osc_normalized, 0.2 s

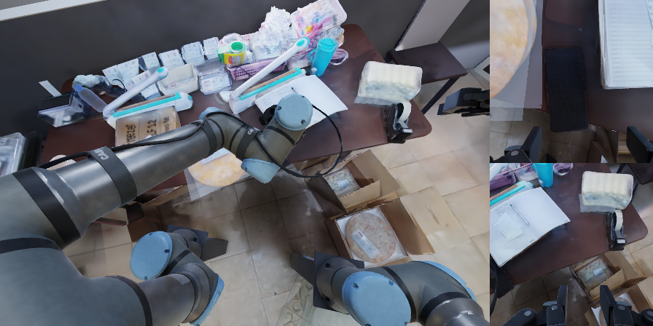R 374 -342 435, 50 0 -86, 1 -100 1, 38. L 411 -39 138, 27 0 -96, 59 -79 16, 87. Camera 81 -6 749, 38 14 -92, 17 -98 -8

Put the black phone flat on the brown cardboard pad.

[0.000, 0.000, 0.000, 0.000, 0.000, 0.000, 0.13, 0.020, 0.012, -0.105, 0.045, 0.005, 0.027, -0.99]
